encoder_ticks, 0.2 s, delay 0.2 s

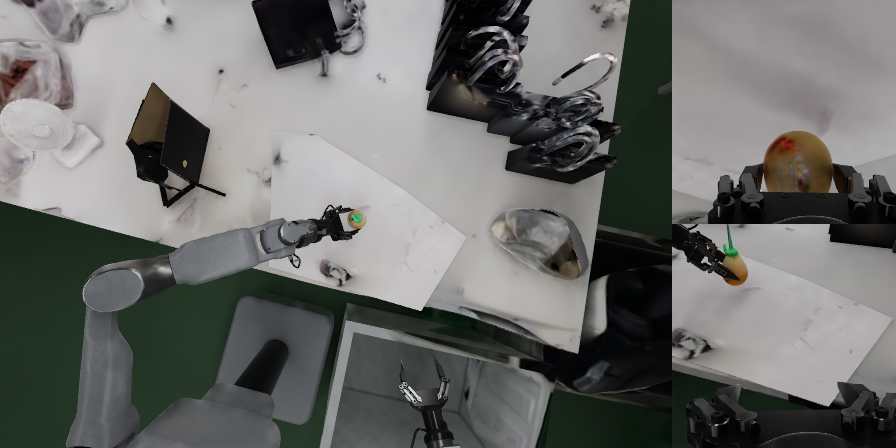R joints -131 52 108 122 49 -35 -51, 299 -449 181, 74 30 -60, 37 -93 -1, 88. L joints 147 80 -95 -71 77 -20 0, 640 -197 78, 40 -62 -67, 84 55 -1, 60. Camera 530 -156 1077, 8 2 -100, 25 -97 0
556,2641,3282,3440,2604,1653,1464,88,3716,2958,965,1237,2927,1825,2049,60

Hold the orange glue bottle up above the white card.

556,2641,3282,3440,2604,1653,1464,88,3710,2839,968,1189,2978,1827,2001,45
